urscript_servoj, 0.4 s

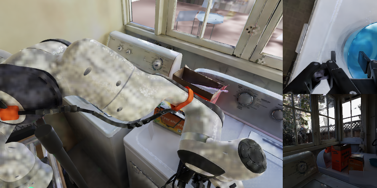R joints -28 36 -12 -95 27 122 0, 548 -365 46, 9 28 -96, 81 54 23, 41. Camera 235 -459 685, 41 62 -67, 83 -56 0
servoj([-0.4951, 0.6234, -0.2153, -1.6531, 0.4780, 2.1243, -0.0046])
rq_move(132)

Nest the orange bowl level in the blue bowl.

servoj([-0.4348, 0.4685, -0.2346, -1.7500, 0.4198, 2.0838, 0.1001])
rq_move(134)
